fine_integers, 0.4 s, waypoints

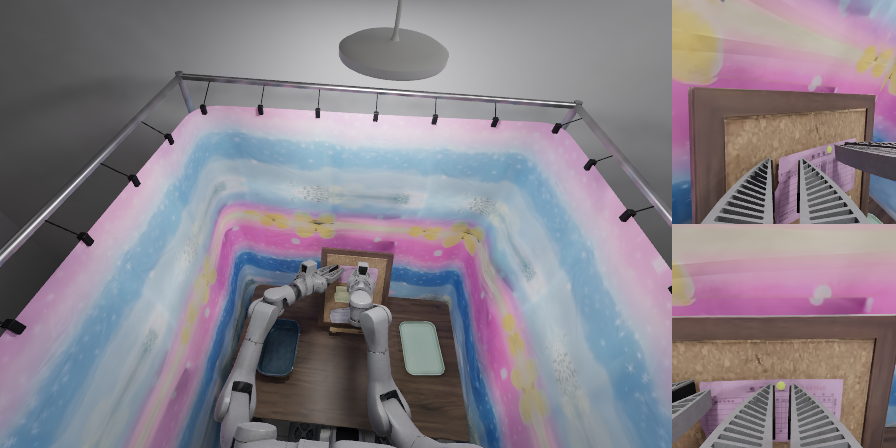R 682 -4 364, 81 -4 -59, -4 -100 1, 14. L 690 91 352, 70 -62 -35, -55 -78 29, 25. Camera -47 70 1460, 66 4 -75, 9 -100 3
68172,-407,36361,27708,-394,14170,1419,69027,9133,35206,21492,-4479,13282,2513

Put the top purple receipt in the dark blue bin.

68514,-327,36613,28015,-381,13430,1517,69102,8211,35204,21213,-4706,13101,2550
